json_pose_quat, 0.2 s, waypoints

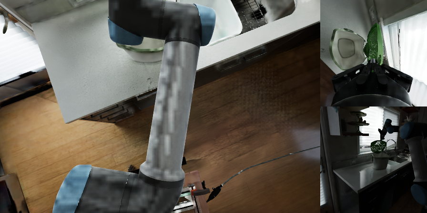R 826 -185 441, 57 -13 -81, 79 -19 59, 1. Camera 360 -129 919, 12 -3 -99, -25 -97 0
{"arm": {"position": [0.826, -0.185, 0.441], "rotation": [0.240, 0.747, 0.590, 0.192], "gripper": 0.001}}

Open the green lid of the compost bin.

{"arm": {"position": [0.826, -0.182, 0.447], "rotation": [0.236, 0.748, 0.592, 0.185], "gripper": 0.041}}
